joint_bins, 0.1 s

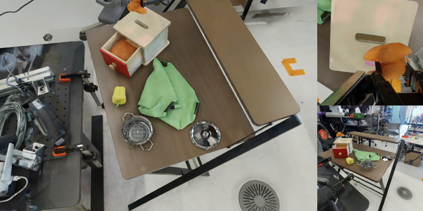R joints 4 33 31 -105 -24 133 -8, 549 346 171, 2 0 -100, -83 56 -1, 37. Camera 564 -344 749, 4 45 -89, 100 -7 1

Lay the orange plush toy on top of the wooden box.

128 130 128 128 127 129 128 1
